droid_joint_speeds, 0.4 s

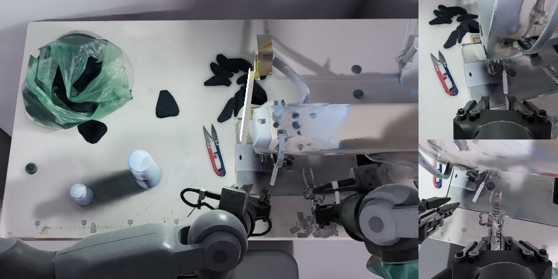R joints 57 35 -141 128 125 -1 27, 300 -237 91, 22 16 -96, 21 -97 -11, 21. L joints 33 -70 50 -103 -83 18 -66, 355 -122 54, 52 -31 -79, -29 -94 18, 29. Camera 110 -16 1091, 32 0 -95, -1 -100 0

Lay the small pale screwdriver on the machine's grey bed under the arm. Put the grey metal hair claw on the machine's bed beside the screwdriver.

[-0.54, 0.12, 0.28, -0.17, -0.20, 0.48, 0.19, 1.00, 0.01, 0.33, 0.01, -0.30, 0.04, 0.01, 0.03, 0.56]
